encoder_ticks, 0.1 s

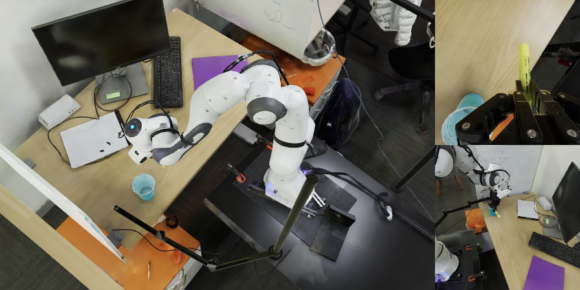R joints 15 11 26 -127 -15 123 -79, 390 292 179, -7 -24 -97, -78 -59 20, 16. Camera -263 709 1733, 31 -34 -89, -75 -66 0
2219,2174,2339,608,1882,3443,1151,16

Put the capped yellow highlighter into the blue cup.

2152,2211,2377,715,2131,3390,891,0
